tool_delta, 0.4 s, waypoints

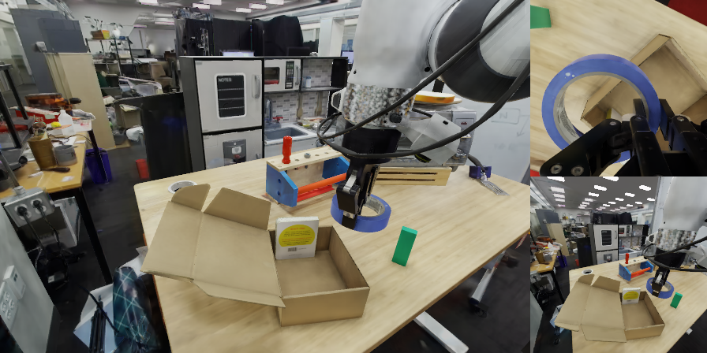R 152 257 358, -2 100 -1, -60 -2 -80, 15. Camera 422, 1 45 89, 100 -2 0

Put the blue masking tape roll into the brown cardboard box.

R465556517502501501485
